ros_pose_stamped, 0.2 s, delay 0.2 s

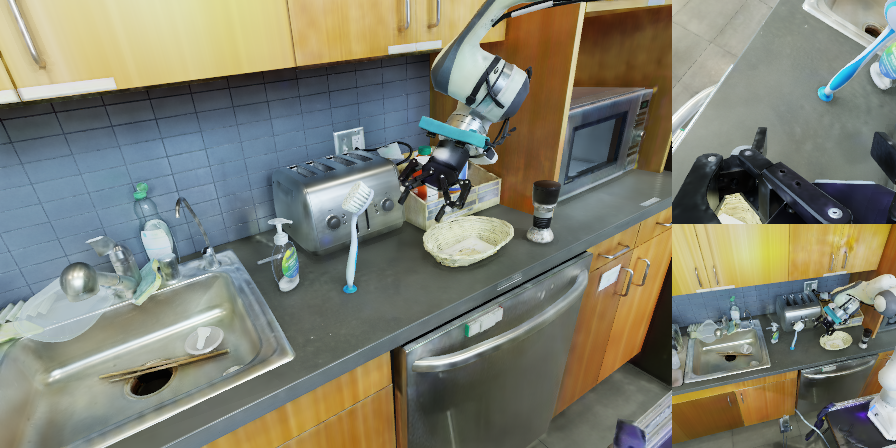R 553 167 154, -4 69 -72, 91 33 26, 86. Camera 1 642 479, 81 -41 -42, -49 -86 -11
pose: {position: {x: 0.5529, y: 0.1665, z: 0.1535}, orientation: {x: -0.495, y: -0.785, z: -0.302, w: 0.217}}
gripper: {position: 0.0863}

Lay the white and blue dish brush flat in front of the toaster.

pose: {position: {x: 0.5795, y: 0.2074, z: 0.1244}, orientation: {x: -0.569, y: -0.698, z: -0.335, w: 0.278}}
